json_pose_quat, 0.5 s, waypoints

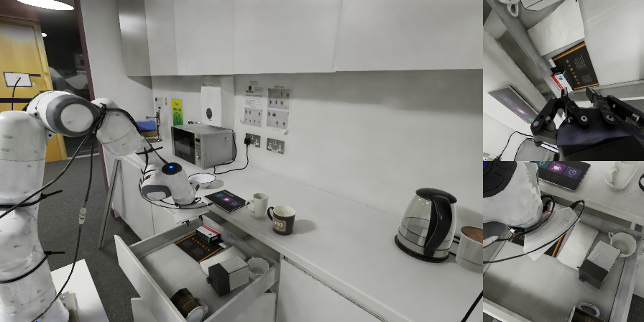R 576 63 -25, 37 18 -91, -88 38 -28, 49. Camera 83 -775 578, 65 70 -30, 74 -67 2
{"arm": {"position": [0.576, 0.063, -0.025], "rotation": [0.208, -0.554, 0.805, -0.030], "gripper": 0.049}}

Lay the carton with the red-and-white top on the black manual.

{"arm": {"position": [0.577, 0.114, -0.085], "rotation": [0.172, -0.682, 0.696, -0.145]}}
